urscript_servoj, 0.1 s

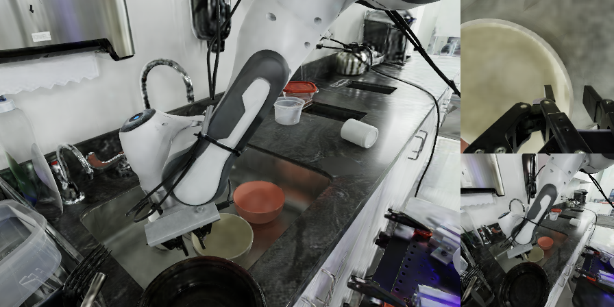R joints 23 44 8 -102 -17 135 72, 529 288 56, -10 -17 -98, 51 84 -20, 35. Camera 152 577 571, 58 -65 -49, -76 -65 -3
servoj([0.3955, 0.7627, 0.1410, -1.7792, -0.2891, 2.3484, 1.2503])
rq_move(151)

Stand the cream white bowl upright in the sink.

servoj([0.3853, 0.7085, 0.1589, -1.7793, -0.2682, 2.2944, 1.2328])
rq_move(120)
